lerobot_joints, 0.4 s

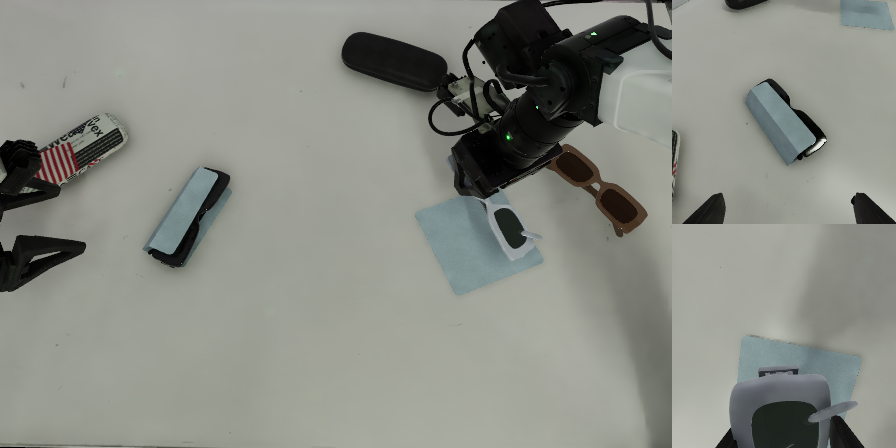R joints 29 116 93 -56 -6 -1, 371 -174 100, 12 20 -97, 52 -85 -11, 46. L joints 4 76 39 -20 47 48, 298 297 136, 41 -70 -58, -86 -51 1, 77. Camera 2 -2 712, 45 0 -89, 0 -100 0
{"right_j1.pos": 29.1, "right_j2.pos": 115.9, "right_j3.pos": 93.2, "right_j4.pos": -55.7, "right_j5.pos": -6.3, "right_j6.pos": -1.1, "right_grip.pos": 48, "left_j1.pos": 3.5, "left_j2.pos": 76.5, "left_j3.pos": 39.2, "left_j4.pos": -20.1, "left_j5.pos": 46.7, "left_j6.pos": 47.5, "left_grip.pos": 81}

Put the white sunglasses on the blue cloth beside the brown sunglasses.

{"right_j1.pos": 27.8, "right_j2.pos": 122.0, "right_j3.pos": 101.6, "right_j4.pos": -66.8, "right_j5.pos": -2.4, "right_j6.pos": 2.8, "right_grip.pos": 43, "left_j1.pos": 3.5, "left_j2.pos": 76.5, "left_j3.pos": 39.2, "left_j4.pos": -20.1, "left_j5.pos": 46.8, "left_j6.pos": 47.5, "left_grip.pos": 81}
